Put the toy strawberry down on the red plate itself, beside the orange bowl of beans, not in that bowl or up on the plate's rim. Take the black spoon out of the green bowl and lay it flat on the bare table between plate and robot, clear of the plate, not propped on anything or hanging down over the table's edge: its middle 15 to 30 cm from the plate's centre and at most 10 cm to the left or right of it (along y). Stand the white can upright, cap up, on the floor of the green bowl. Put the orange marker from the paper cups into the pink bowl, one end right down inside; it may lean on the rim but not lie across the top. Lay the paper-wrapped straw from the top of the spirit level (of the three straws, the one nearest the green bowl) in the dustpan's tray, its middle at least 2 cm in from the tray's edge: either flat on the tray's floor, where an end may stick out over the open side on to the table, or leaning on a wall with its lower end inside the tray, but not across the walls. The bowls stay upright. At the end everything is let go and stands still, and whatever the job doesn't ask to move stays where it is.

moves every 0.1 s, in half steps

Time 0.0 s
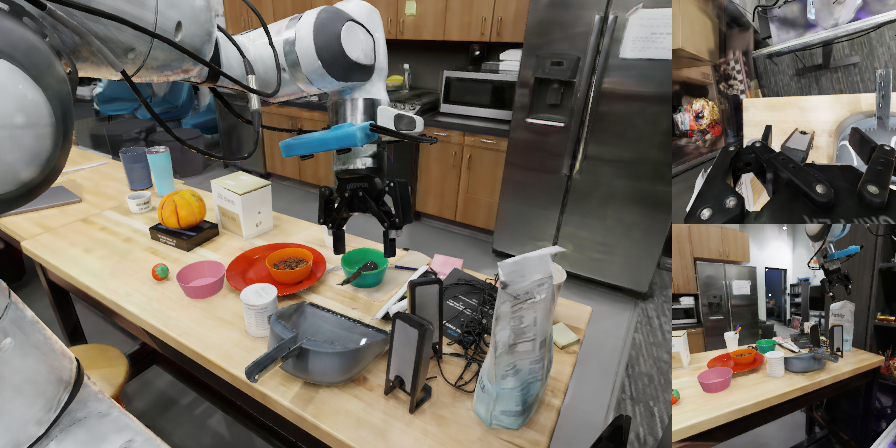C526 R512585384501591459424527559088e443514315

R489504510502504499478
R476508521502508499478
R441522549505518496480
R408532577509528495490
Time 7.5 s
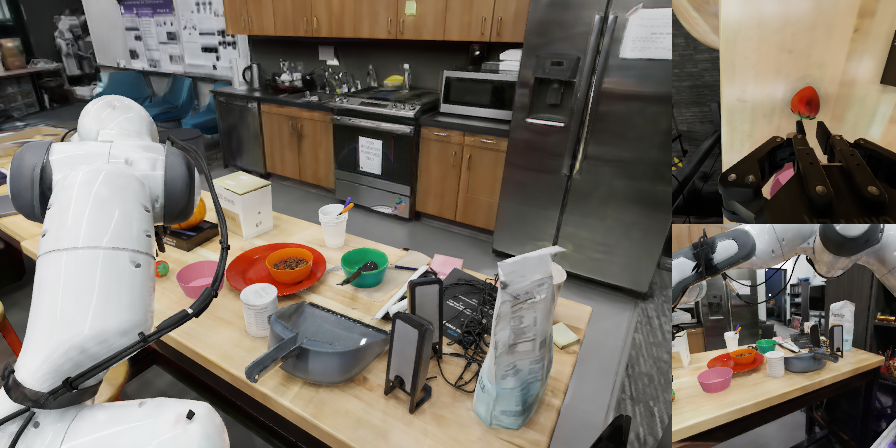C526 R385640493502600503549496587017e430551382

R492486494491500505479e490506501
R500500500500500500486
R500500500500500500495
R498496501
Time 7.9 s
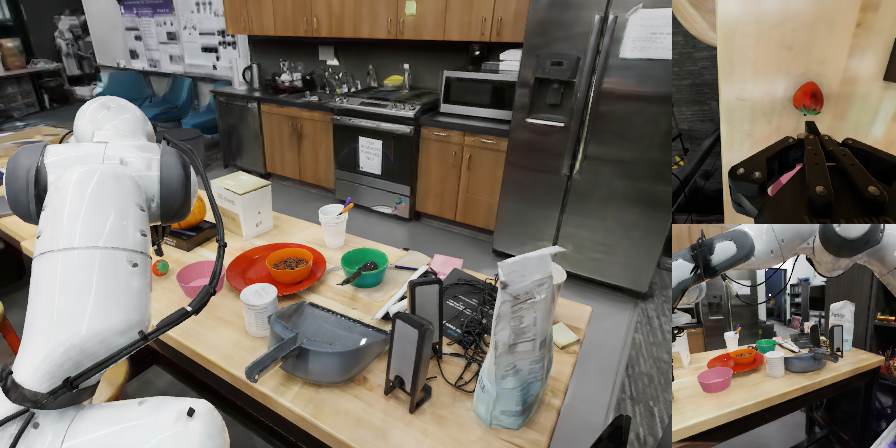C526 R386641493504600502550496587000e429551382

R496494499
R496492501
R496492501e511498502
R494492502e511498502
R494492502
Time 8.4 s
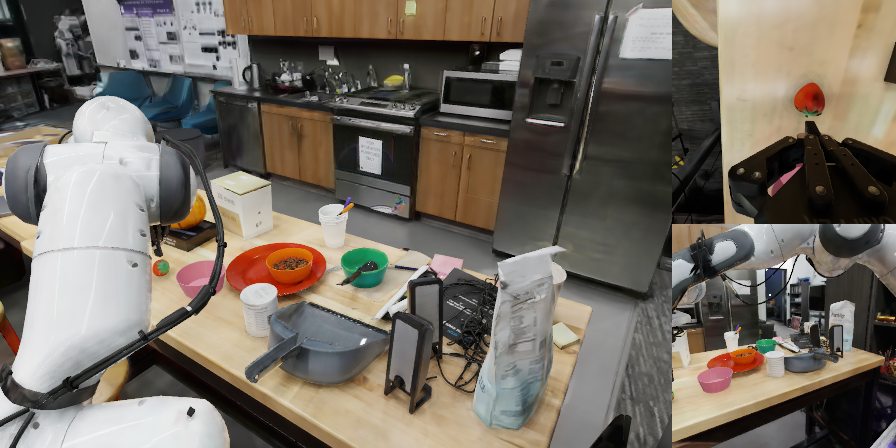C526 R386641492504600502550496587000e429551382

R499492503
R501494502
R501496502
hold
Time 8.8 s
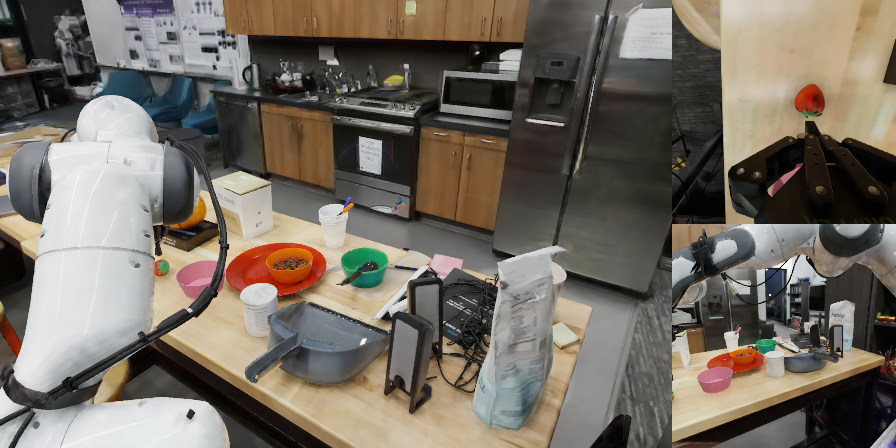C526 R385640493502600502550497587000e430551382

hold
hold
hold
hold
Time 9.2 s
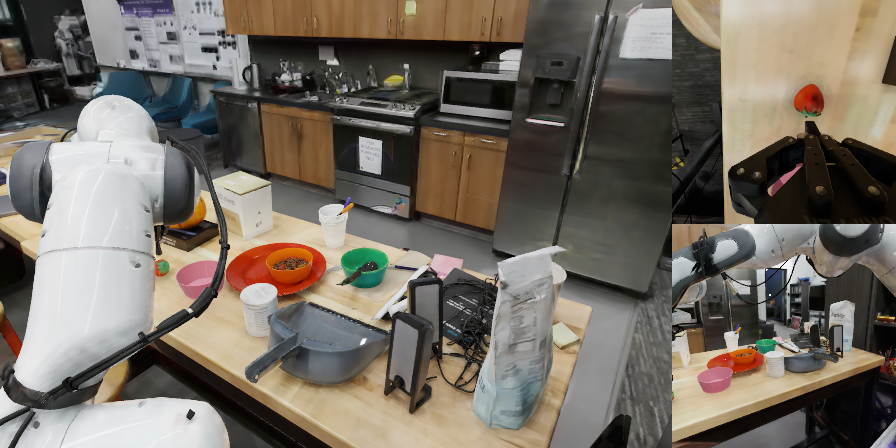C526 R385640493502600503549497587000e430551382

hold
R498502505498500501540
R493504511497500503540
R488506519498500505540
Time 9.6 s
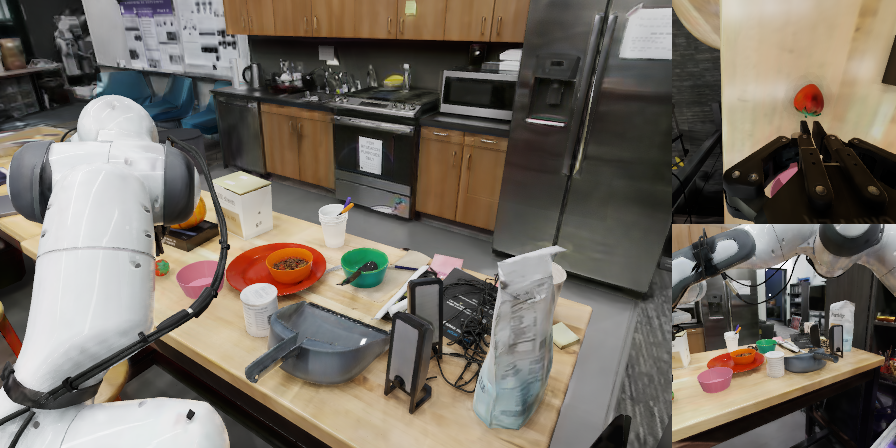C526 R385640493502600503549497587011e430551382

R481508526496500508540
R480520528494498508540
R478530529493498509538
R482550521492498507529
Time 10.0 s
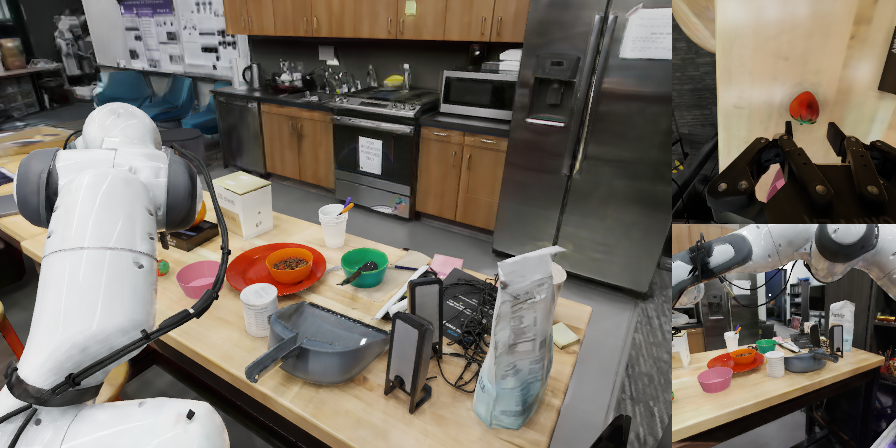C526 R384641495501600503549497587045e430554384

R484564516493498505520
R486566509493498505512
R486562509495498504500
R486548514
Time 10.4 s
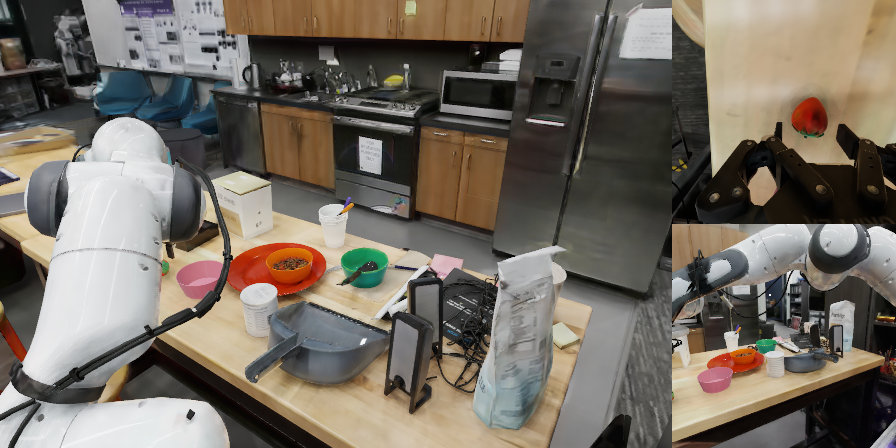C526 R384651495500600500550501587066e430560387

R486536515
R488524515
R488516515
R490510514501498502460
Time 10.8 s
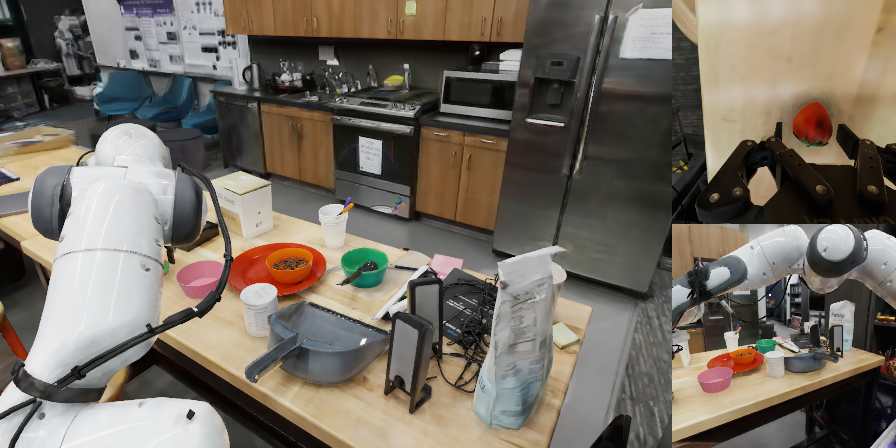C526 R384655496499600499550501587065e430562388

R490508514501498502460
R490506514501498502460
R490506514501498502460
R490506514501498502460
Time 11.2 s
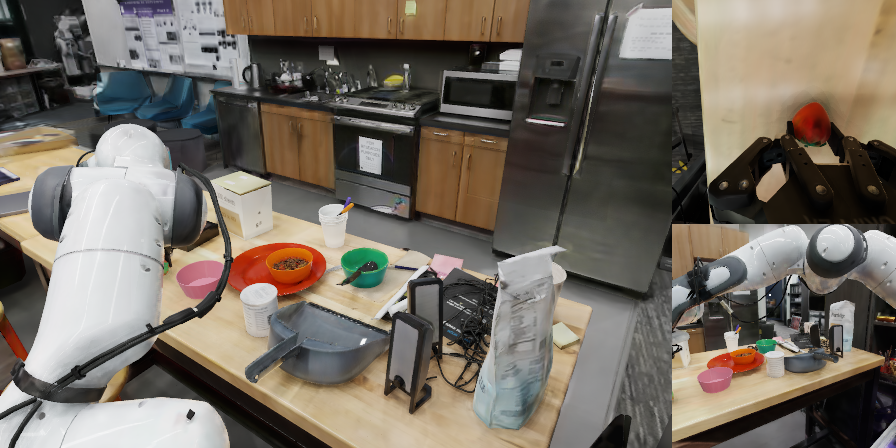C526 R383655496499600500549501587042e429562388

R491508512501498502460
R494506506501498502460
R497506503500500500460
R497506499
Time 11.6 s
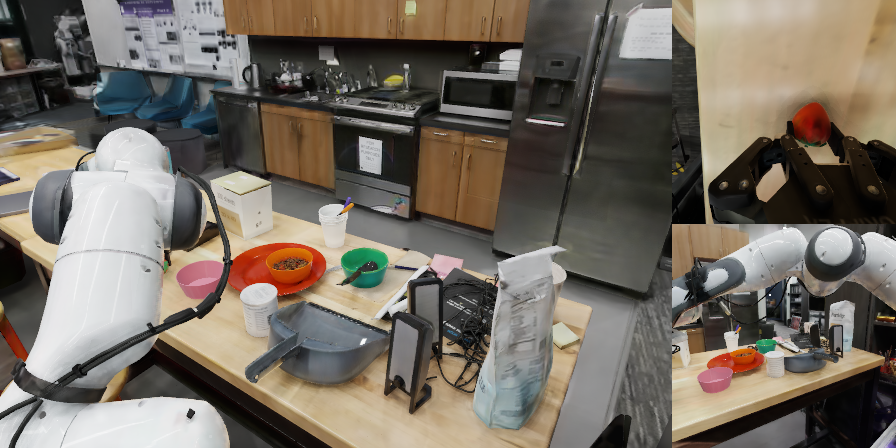C526 R382655498498600501549500587042e429564389

R499506498
R501506496
R501506496
R501488496
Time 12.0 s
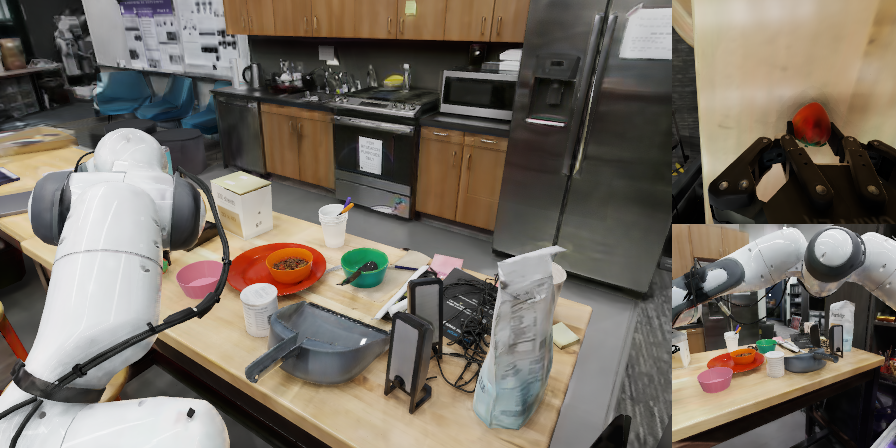C526 R382655498498600501549500587042e428564389

R501470496
R501430496
R501392496
R502384495
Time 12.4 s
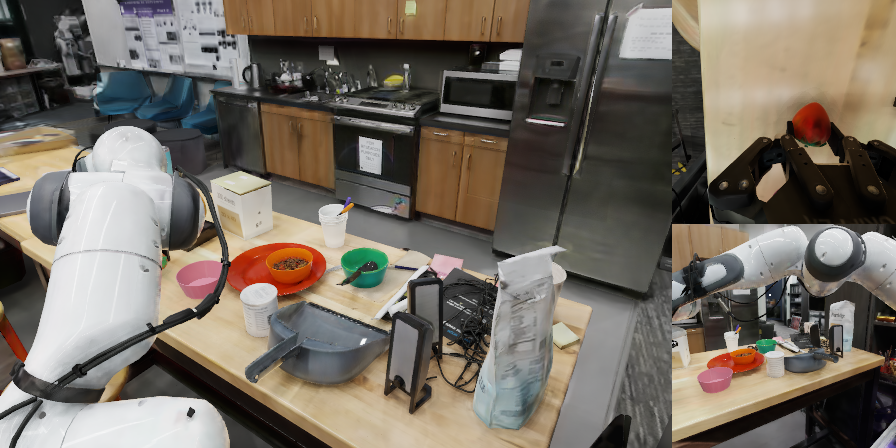C526 R382649499498600500549501587042e428563388

R501390491
R502420489
R504448486
R504466486
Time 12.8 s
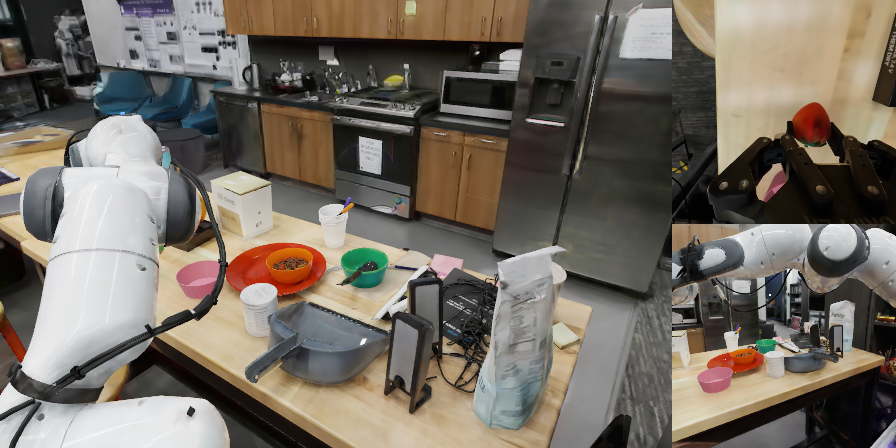C526 R382641499498600501549500587042e427561387

R505474485
R505474485
R504474486
R504474488
R505478490
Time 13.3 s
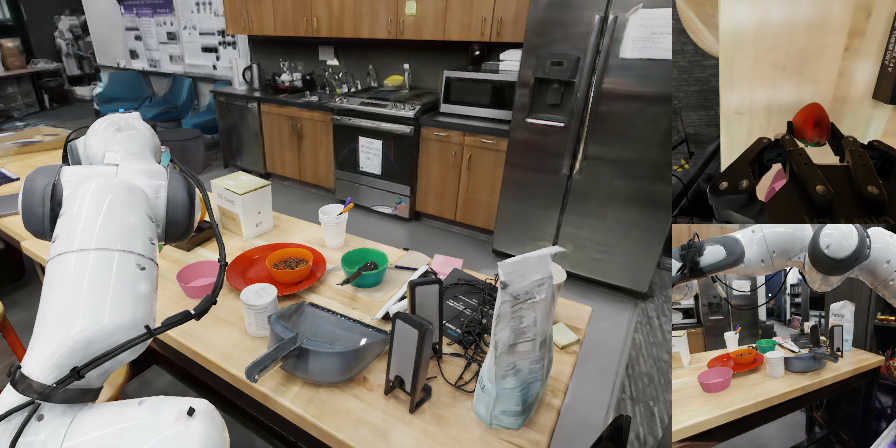C526 R382639498498600500549500587042e427561387

R504486492
R504496494
R504504494
R505508496
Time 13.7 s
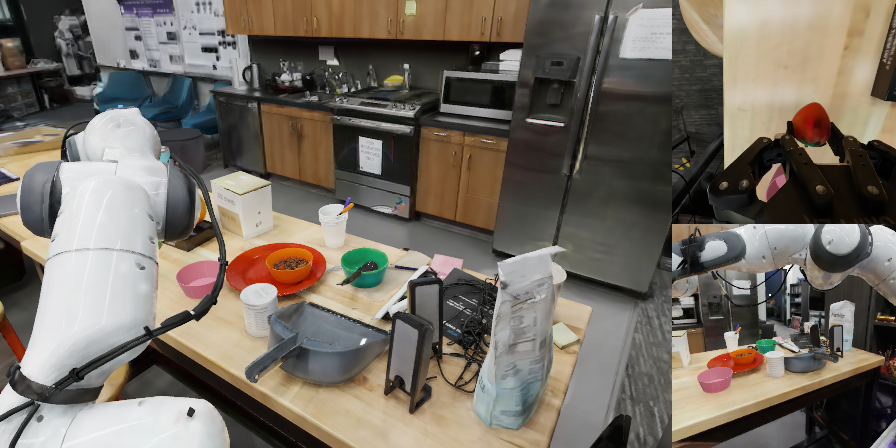C526 R382637497498600500549501587042e428559386

R501506497
hold
R497498503
R498498505
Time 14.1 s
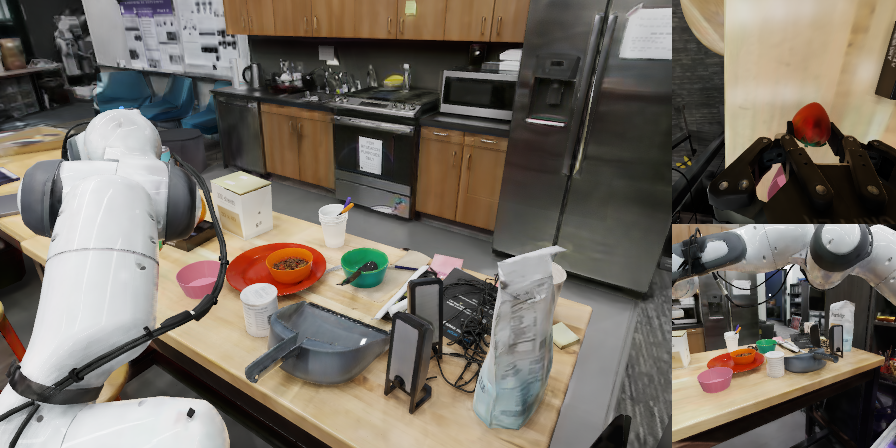C526 R383638497499600499549502587042e428559386

R498498507
R499500504
R499502504
R499502504
